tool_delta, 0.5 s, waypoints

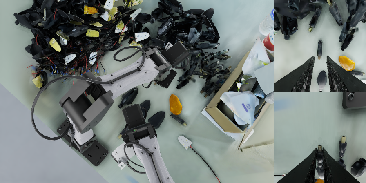R -2 1023 58, -8 100 -4, -68 -3 73, 16. L 83 995 298, 11 98 16, 83 -1 -55, 33. Camera 1052, 0 97 24, 100 0 0

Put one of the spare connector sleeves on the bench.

R506495512503503499486 L500500500500500500499
